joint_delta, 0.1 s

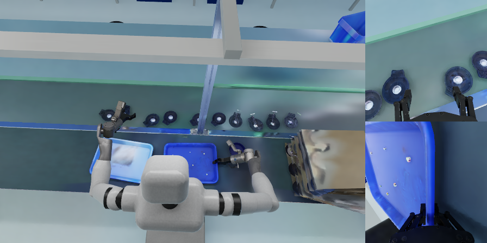R joints 11 52 -34 -69 58 62 49, 311 -256 20, -2 75 -67, 3 -67 -75, 11. L joints -14 35 0 -95 -24 52 -19, 571 339 209, 79 -20 -58, -25 -97 -2, 72. Camera -86 -47 1395, 46 2 -89, 5 -100 1

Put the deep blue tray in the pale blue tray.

R494508507488507505501489
